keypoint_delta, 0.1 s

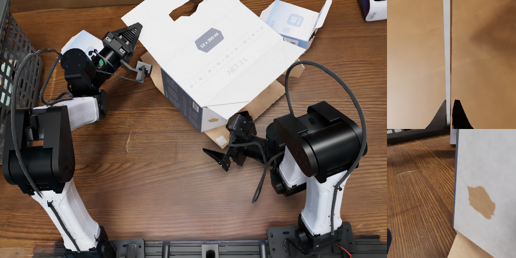R 2 820 270, -87 26 41, 45 8 89, 100. L -188 671 503, 63 -5 77, -24 93 26, 2. Camera 870, -7 94 33, 100 7 0

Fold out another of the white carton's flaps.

R496485465505511524516500509 L501501499499494502497502504
